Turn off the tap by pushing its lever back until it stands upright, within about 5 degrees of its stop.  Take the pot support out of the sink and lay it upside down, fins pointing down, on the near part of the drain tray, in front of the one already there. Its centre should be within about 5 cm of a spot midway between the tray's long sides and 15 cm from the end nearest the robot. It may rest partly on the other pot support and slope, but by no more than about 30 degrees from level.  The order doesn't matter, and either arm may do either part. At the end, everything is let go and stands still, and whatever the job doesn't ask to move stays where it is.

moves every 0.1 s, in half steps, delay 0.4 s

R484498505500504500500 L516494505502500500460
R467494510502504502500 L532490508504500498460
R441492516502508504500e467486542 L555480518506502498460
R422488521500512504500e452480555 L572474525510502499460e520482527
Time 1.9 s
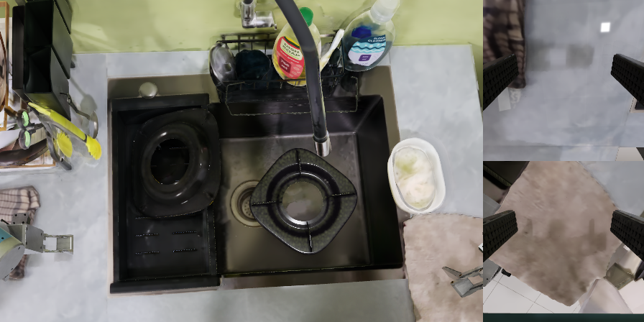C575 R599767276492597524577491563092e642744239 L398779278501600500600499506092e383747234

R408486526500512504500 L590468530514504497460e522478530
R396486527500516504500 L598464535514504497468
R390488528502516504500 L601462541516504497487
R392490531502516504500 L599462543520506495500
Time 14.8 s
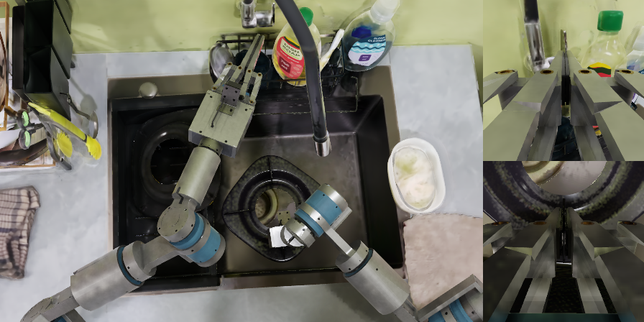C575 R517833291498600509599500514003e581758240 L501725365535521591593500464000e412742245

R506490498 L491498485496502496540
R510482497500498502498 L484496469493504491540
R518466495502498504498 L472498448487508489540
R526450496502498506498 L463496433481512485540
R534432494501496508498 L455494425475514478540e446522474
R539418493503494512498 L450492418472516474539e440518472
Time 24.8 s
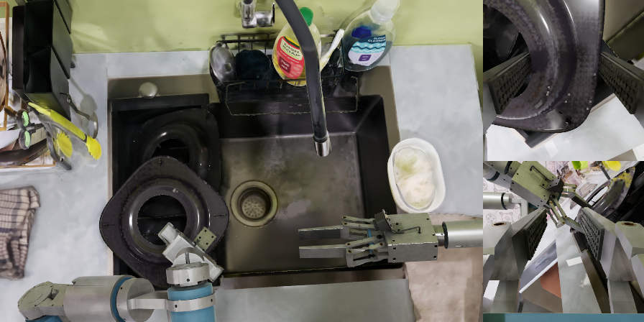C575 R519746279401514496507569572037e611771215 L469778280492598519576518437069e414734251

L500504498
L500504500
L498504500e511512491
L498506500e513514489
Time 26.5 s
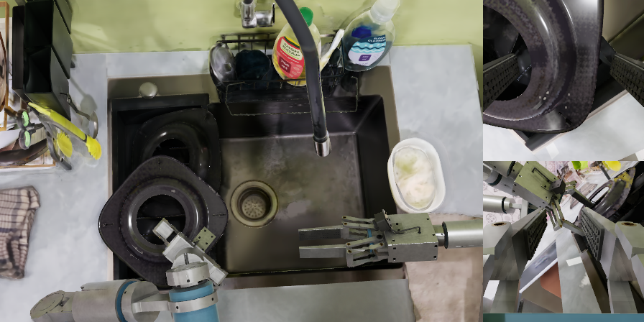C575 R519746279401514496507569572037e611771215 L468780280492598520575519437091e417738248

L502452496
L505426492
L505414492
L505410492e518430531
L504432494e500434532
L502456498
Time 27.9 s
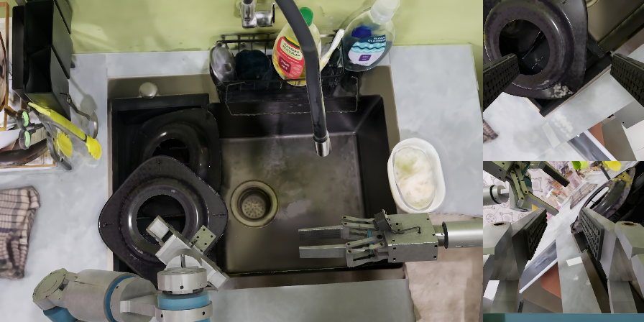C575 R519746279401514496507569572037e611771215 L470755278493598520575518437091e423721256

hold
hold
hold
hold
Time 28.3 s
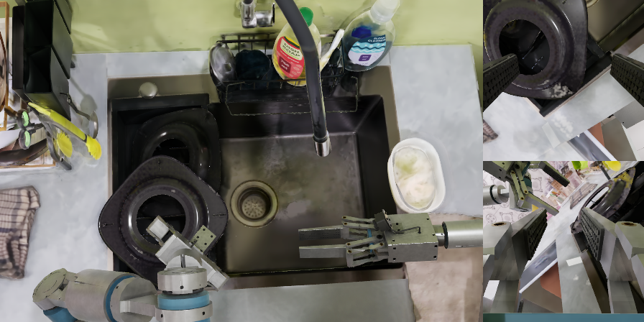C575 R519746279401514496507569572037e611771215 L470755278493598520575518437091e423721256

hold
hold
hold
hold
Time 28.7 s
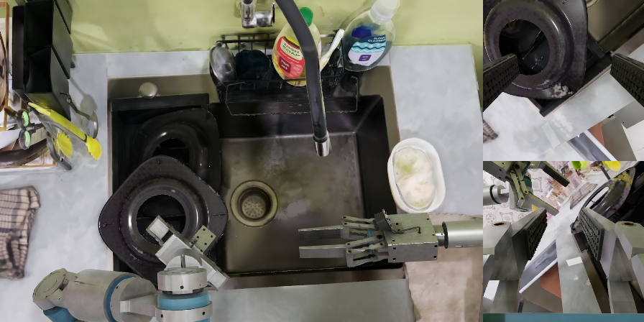C575 R519746279401514496507569572037e611771215 L470755278493598520575518437091e423721256

done
